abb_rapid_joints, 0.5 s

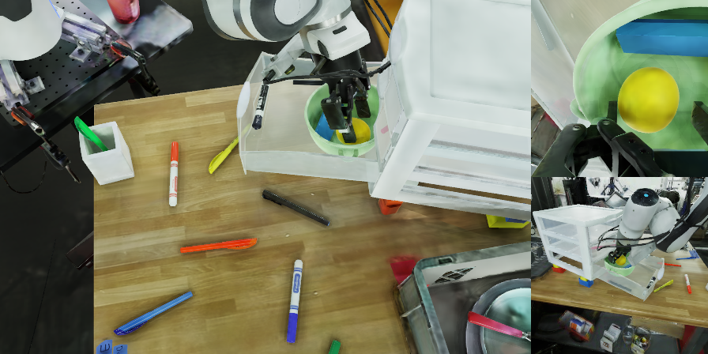R joints 30 39 -10 -107 -63 170 65, 669 272 101, 53 -5 -84, -24 95 -21, 65. Camera 860 -186 777, -32 35 -88, 73 68 1
MoveAbsJ [30.2,38.9,-10.4,-106.8,-62.5,169.7,64.7], vmax, fine, tool0;
g_MoveTo 64.6;

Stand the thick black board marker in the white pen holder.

MoveAbsJ [30.4,27.4,-4.0,-115.3,-47.8,152.6,64.3], vmax, fine, tool0;
g_MoveTo 25.4;
